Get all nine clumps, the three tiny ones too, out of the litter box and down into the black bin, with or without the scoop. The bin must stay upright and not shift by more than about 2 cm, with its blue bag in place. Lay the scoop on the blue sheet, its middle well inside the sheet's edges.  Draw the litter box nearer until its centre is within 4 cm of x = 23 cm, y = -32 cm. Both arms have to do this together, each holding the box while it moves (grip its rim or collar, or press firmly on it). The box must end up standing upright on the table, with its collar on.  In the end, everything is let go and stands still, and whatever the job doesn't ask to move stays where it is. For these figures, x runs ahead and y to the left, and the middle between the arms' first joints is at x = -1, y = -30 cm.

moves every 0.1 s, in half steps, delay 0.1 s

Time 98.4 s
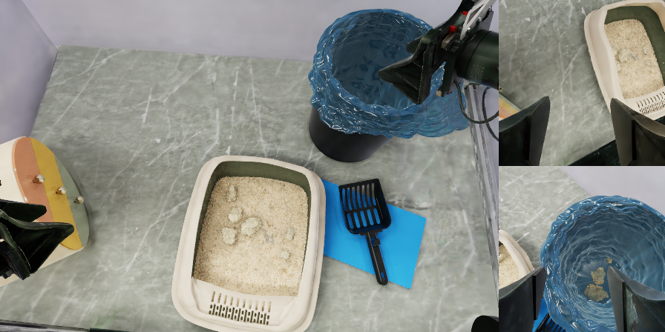C570 R555604330436542564570498571064 L434618275552550569585473455059

R419524447489470493500
R419520449491470493500
R423524450493472493500
R427526450495472492500
R431534450495474490500
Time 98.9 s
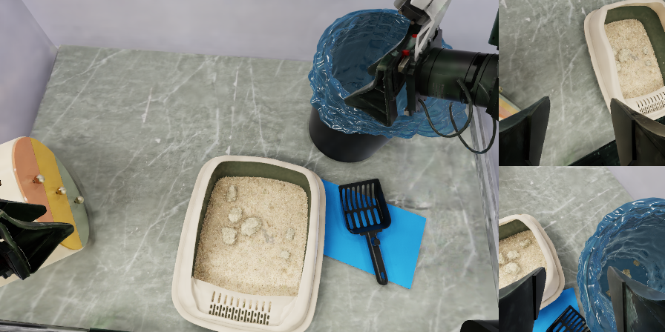C570 R541608322428548551558501582064 L434618275552550569585473455059

R435542447493474489500
R441550447493476485500
R445556451492478481500
R454566452492482477500
R460570451494482474500
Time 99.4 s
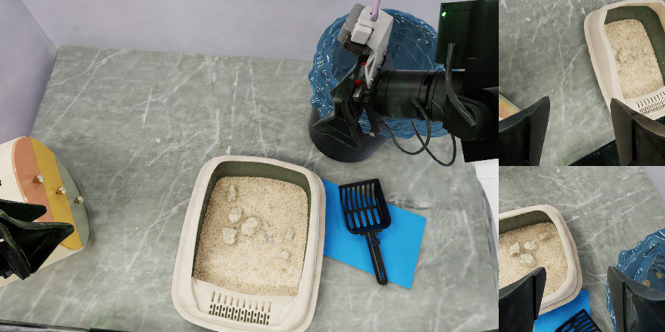C570 R529614314424554538545500589064 L434618275552550569585473455059

R466574453494484474500
R470574454496484472500
R472574456496484472500
R472572456498484472500
R472574456496484474500
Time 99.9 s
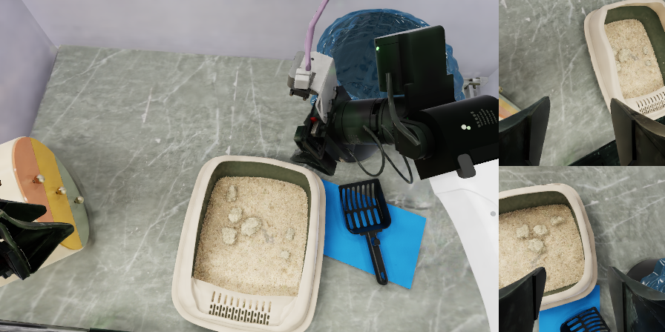C570 R521626307429565527535499594064 L434618275552550569585473455059

R474574456498484474500
R472570458498484474500
R472570460500484474500
R471566462502482476500
R473572464500482474500
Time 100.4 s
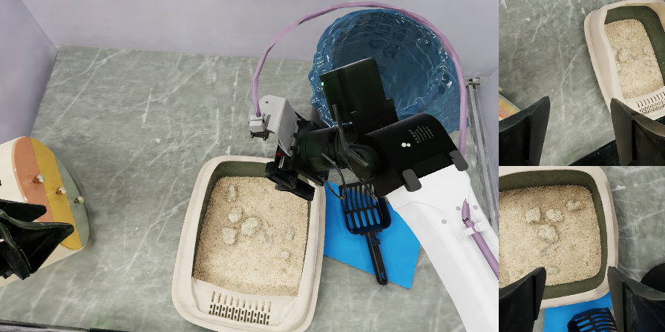C570 R514638298436575516524500597064 L434618275552550569585473455059

R473572464500482474500
R471574466500484474500
R471584466498484474500
R471592466496484472500
R473598470496482472500
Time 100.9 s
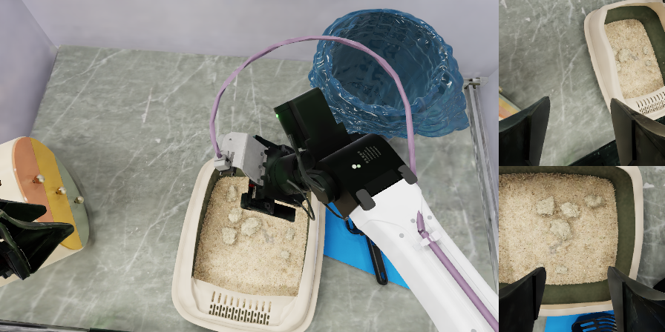C570 R508646290444582510514498599064 L434618275552550569585473455059

R475604472493482470500
R480612474493482468500
R484614475493482468500
R488616479494486474500
R492616481496492482500
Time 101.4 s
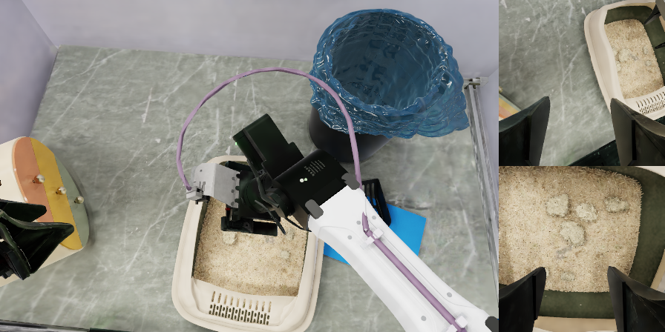C570 R502659285454589502503499600064 L434618275552550569585473455059

R497616484497496486500
R495614488499498490500
R494584497501498494500
R494582499
R498580498
